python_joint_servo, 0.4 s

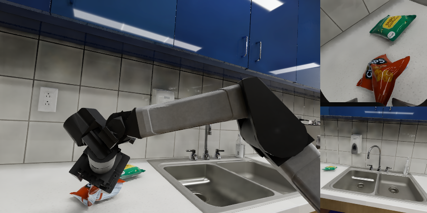R joints 54 135 118 -33 48 70, 423 418 77, 85 -8 -51, -33 -85 -41, 62. Camera -48 440 281, 91 -40 5, -40 -91 8
arm.servo_j([0.945, 2.354, 2.061, -0.580, 0.837, 1.217])
arm.gripper.move(0.062)

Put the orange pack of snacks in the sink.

arm.servo_j([0.956, 2.410, 2.077, -0.612, 0.908, 1.343])
arm.gripper.move(0.063)
